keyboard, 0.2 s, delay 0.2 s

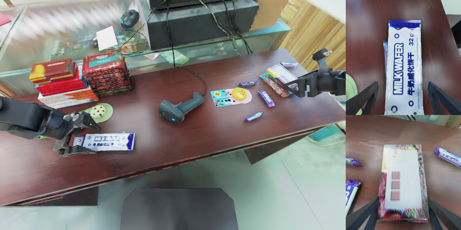R 452 439 398, -32 70 64, 89 -1 46, 67. L -245 452 177, 57 82 2, 2 0 -100, 74. Base. Camera 483, 0 86 51, 100 0 0

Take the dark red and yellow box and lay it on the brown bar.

R> d1 f2 x8 L> d1 f1
